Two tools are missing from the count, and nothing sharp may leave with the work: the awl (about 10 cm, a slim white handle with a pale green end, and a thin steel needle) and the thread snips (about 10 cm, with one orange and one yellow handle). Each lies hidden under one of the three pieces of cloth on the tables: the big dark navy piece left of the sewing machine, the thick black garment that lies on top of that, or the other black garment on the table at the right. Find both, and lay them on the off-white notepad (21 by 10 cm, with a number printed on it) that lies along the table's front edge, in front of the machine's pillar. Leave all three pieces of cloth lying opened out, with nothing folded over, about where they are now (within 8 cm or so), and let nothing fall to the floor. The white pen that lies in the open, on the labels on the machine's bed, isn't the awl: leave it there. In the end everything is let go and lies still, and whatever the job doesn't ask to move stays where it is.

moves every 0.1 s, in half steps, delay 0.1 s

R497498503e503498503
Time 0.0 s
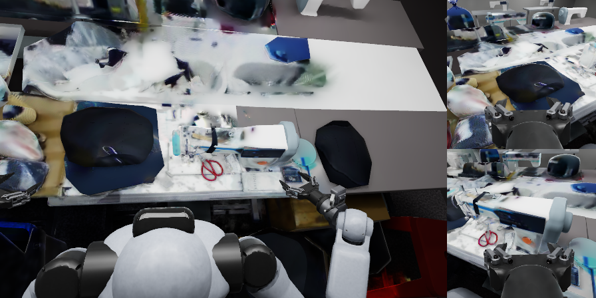C564 R604728329463561570590505543090e608694191 L383724315528559576595495468090e395692175

R486496513501494496500e515496514
R468492525499484492500e531490530
R451488538501476489500e548484547
R435484545502472487500e557480561
R418482551502466482500e562476576
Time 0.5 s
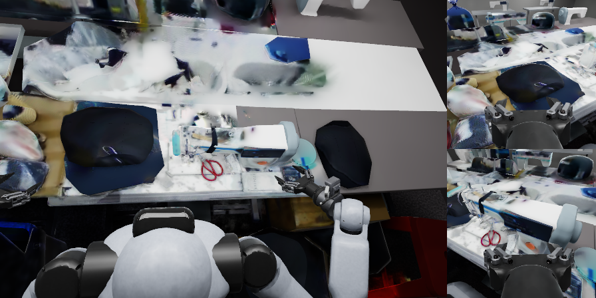C564 R597726335459563566585500553090e614691198 L383724315528559576595495468090e395692175

R402482552502460480500e567470593
R389482552503456478500e568464608
R376482546505452477500e562460621
R365484537505450477500e553456632
R355490528506448475500e544454641
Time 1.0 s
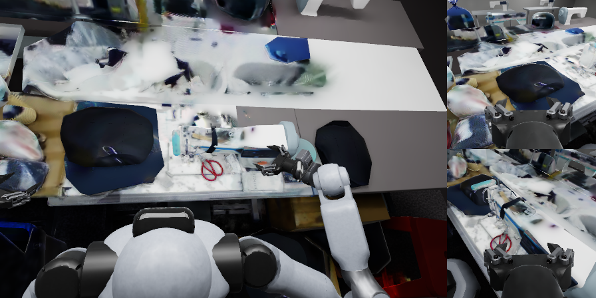C564 R570722348449570550558484580090e630683224 L383724315528559576595495468090e395692175

R351494515506446475500e531450648
R348498499507444477500e515450651
R349502485509446476500e501450652
R351506472509446478500e487452648
R360510461507446478500e473452644
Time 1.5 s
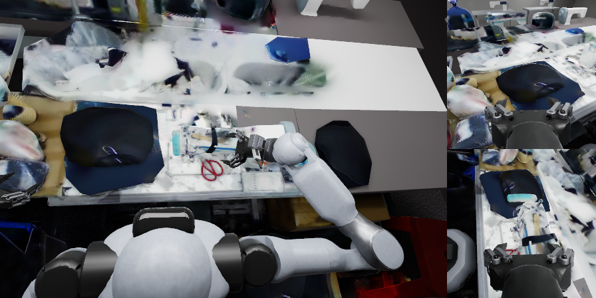C564 R533721349446579530511471595090e635671260 L383724315528559576595495468090e395692175

R373514454508450480500e461454636
R385516446507452483500e454458621
R399516444508456485500e450462608
R414516445506462487500e449468593
R430516448505468490500e450474578
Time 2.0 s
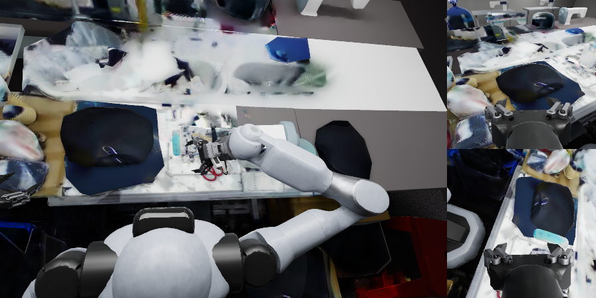C564 R504724337450585514467466588090e625660291 L383724315528559576595495468090e395692175

R445514455505472490500e457480561
R459510465504480492500e467486545
R476506479501488497500e481492525
R492502490e494496508
hold
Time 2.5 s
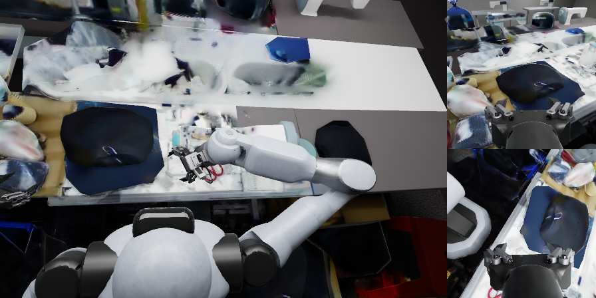C564 R493727329453588508450466580090e616656304 L383724315528559576595495468090e395692175

hold
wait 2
R490504501e492496509
R468512506494502502500e474492530
R440526516487506504500e449486555
R417544530483512506500e426482574
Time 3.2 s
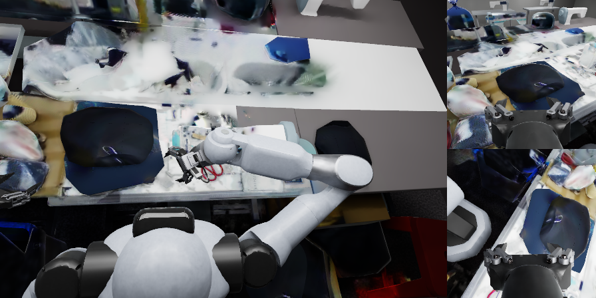C564 R488728329452587505451468581090e612655308 L383724315528559576595495468090e395692175

R403564539482516504500e400480585
R398584547483522499500e380482587
R401600557487526494500e363486582
R412610566492528490500e355490572
R426612569500528487500e356494555
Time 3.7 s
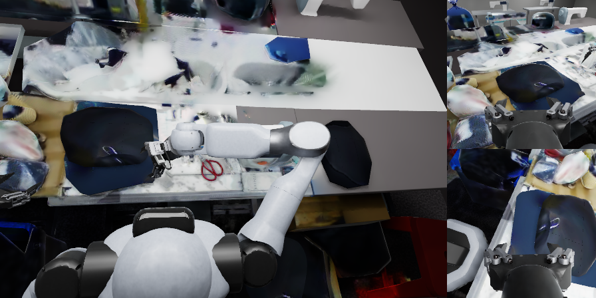C564 R463746339451587502466479592090e585650327 L383724315528559576595495468090e395692175

R441606569506526487500e364500540
R457588561508522487500e382502527
R470566550509518489500e408504516
R482540535508510493500e443504507
R497518516503504497500e478502503
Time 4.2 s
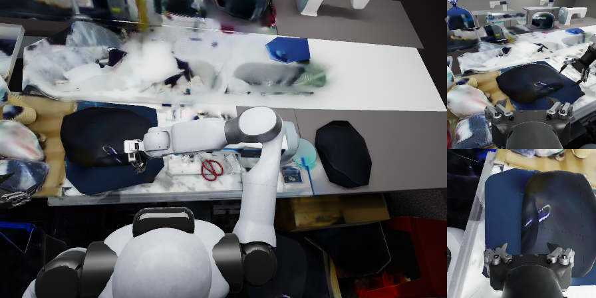C564 R450767352461591515482477596090e557650336 L383724315528559576595495468090e395692175

R501504508
R499500504
hold
hold
hold
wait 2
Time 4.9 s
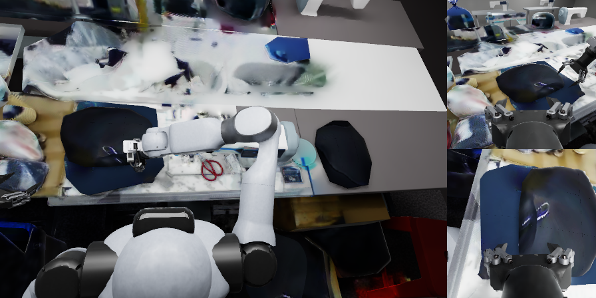C564 R450769353462591516483476596090e554651336 L383724315528559576595495468090e395692175

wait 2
R497516499500500500471
R494532496500500500471
R496542493500500500460
R494542496500500500469
R497532499500500500478e480510503
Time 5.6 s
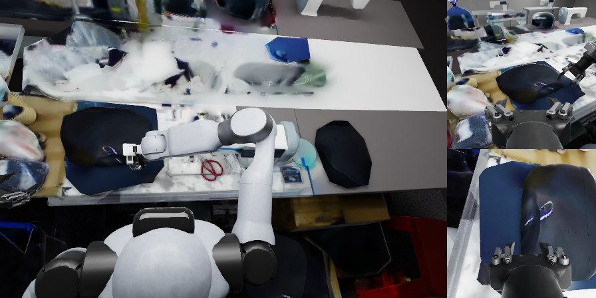C564 R449774353461591516484476596052e552654337 L383724315528559576595495468090e395692175

R500524500502500499491e484502501
R503510503502500499461
R503504503499500498463
R506504498499500498474
R504504501499500498492
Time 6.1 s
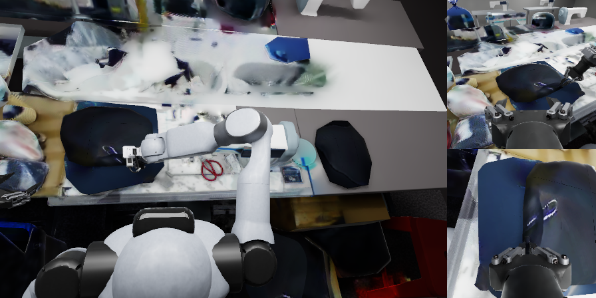C564 R448778353461591516484476596009e549655337 L383724315528559576595495468090e395692175

R504502499500500500491
R504502499500500500492
R501458508
R498414520
R492426520
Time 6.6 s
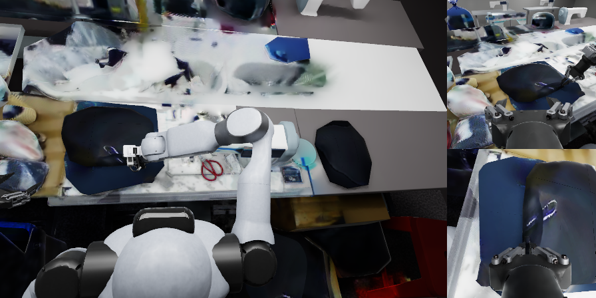C564 R449774353462591516483477596009e550653337 L383724315528559576595495468090e395692175

R494470508
R501500496
hold
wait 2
R488490515501498504492e503504501
R465466560502496512492e512516504
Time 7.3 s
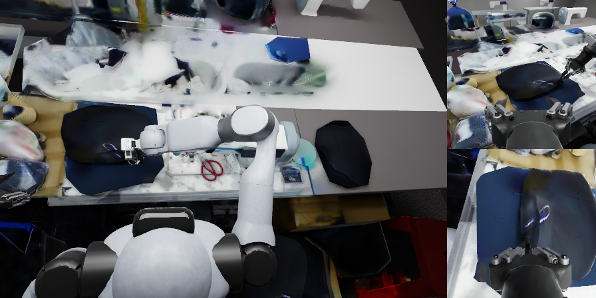C564 R448767355461591516483475595009e552649336 L383724315528559576595495468090e395692175

R451436616507496521492e522530507
R462422656510498522492e528536507
R487432648510500516492e525536506
R501454609508502510492e518526504
R503480552504502505492e509512501
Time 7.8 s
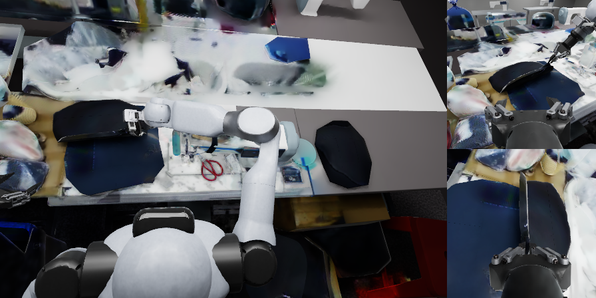C564 R441754381449584519482468593009e557655337 L383724315528559576595495468090e395692175

R499494515
R497496503
R497496503
R499496503
R499496503
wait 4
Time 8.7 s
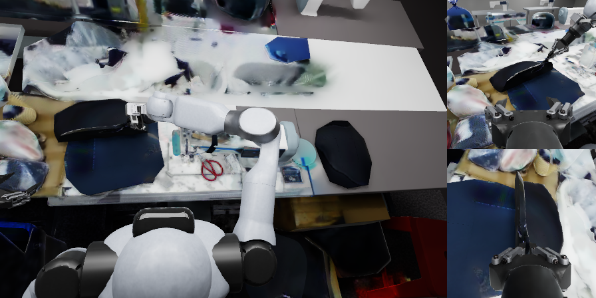C564 R442753385448583520483467593009e557656337 L383724315528559576595495468090e395692175

R490474527503500501492e494502502
R475416582508498504492e484506503
R473372627513500506492e476510504
R487386616511504507492e480508503
R498446558504504505492e490504501
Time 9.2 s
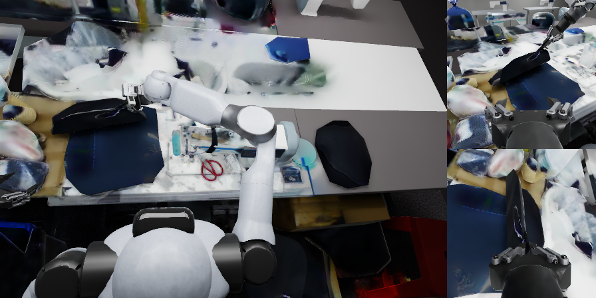C564 R438736401446581524482462591009e555657337 L383724315528559576595495468090e395692175

R500492513
R499506496
R499504498
R499504498
R499504498
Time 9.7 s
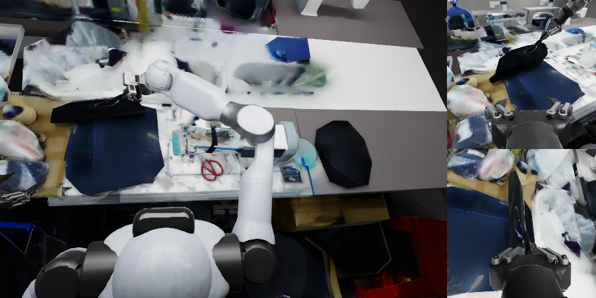C564 R438732406445580525484460590009e554658338 L383724315528559576595495468090e395692175

hold
hold
hold
hold
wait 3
R496508489e500498500
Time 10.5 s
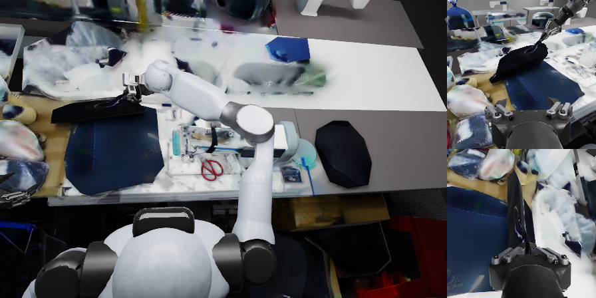C564 R438732405445580525484461591009e553658338 L383724315528559576595495468090e395692175

R484528459497500499492e497496499
R473558414495498497492e497492499
R475586376494498496492e495488497
R494612346490498491492e495484497
R525626331488500483492e495484497
